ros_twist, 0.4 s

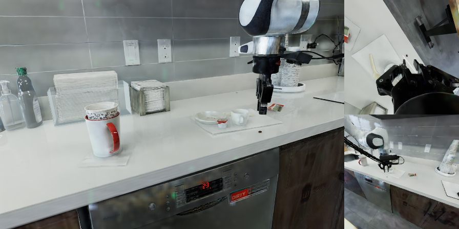R 539 -112 81, 0 0 -100, -82 57 0, 33. Camera 33 399 286, 88 -36 -30, -39 -92 -4

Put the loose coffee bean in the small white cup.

twist: {linear: {x: 0.003, y: -0.001, z: -0.083}, angular: {x: 0.00, y: 0.00, z: 0.27}}
gripper: {position: 0.025}
